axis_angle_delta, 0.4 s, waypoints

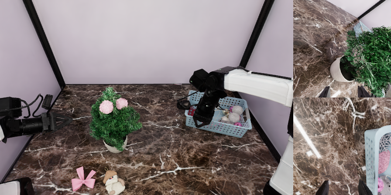R 303 -218 123, 9 8 -99, 90 -43 5, 43. L 258 318 175, 52 -77 -38, -35 -59 72, 35. Camera -179 0 668, 76 1 -65, 1 -100 -1

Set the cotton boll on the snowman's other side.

right position: 10.9 -13.8 -0.6; rotation: -0.83 0.55 -0.08 14.8; gripper: 4.8
left position: 0.0 0.0 0.0; rotation: -0.09 -0.96 -0.28 0.2; gripper: 3.6
